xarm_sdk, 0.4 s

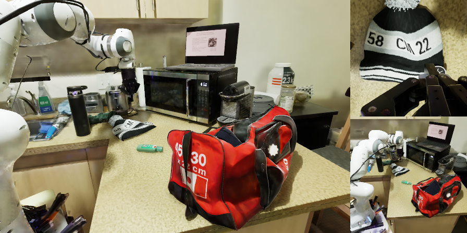R 590 415 169, -1 0 -100, 99 16 -1, 0. Camera 89 -506 427, 62 70 -34, 74 -67 -3
arm.set_servo_cartesian([590.1, 414.8, 169.5, -179.4, -0.2, 99.4])
arm.set_gripper_position(0)

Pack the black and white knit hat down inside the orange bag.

arm.set_servo_cartesian([583.5, 433.2, 157.1, -178.7, -2.8, 99.9])
arm.set_gripper_position(385)
